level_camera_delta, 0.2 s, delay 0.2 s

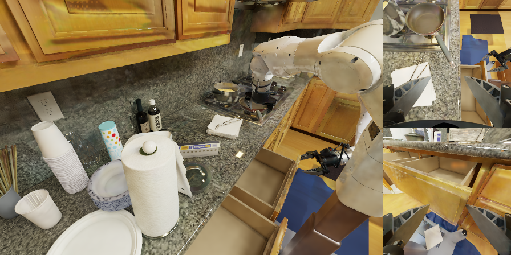R 611 685 624, -85 50 15, 15 -4 99, 78. L 345 399 737, 25 91 34, 78 2 -62, 75. Camera 580, 0 57 82, 100 0 0

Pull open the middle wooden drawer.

R527496478497497500499 L407503451483531523502
